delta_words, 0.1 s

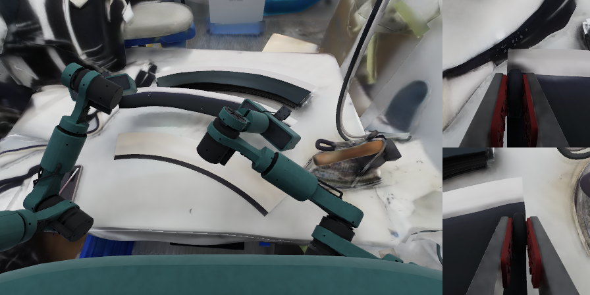R 168 487 375, 55 70 46, 64 1 -77, 9. L -351 488 521, -18 76 63, 96 0 28, 9. Base. Head 0 58. Camera 607, -1 85 53, 100 2 0

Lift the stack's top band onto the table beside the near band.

R left 13 down 35 near 19 cw 1 close 9 L left 10 down 35 near 13 tipaway 0 close 9 B500500501
